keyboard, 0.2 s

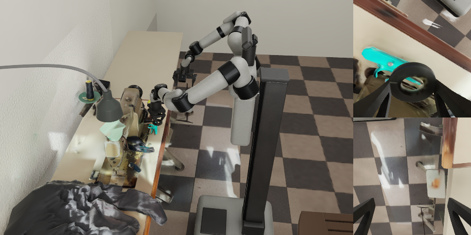R 48 1115 1973, 0 100 0, -98 0 19, 89. L -106 1175 1680, 1 100 -1, 44 -1 -90, 49. Camera 1237, 0 56 83, 100 0 0

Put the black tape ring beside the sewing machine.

R> x1 L> a1 r1 s27 e1 x43
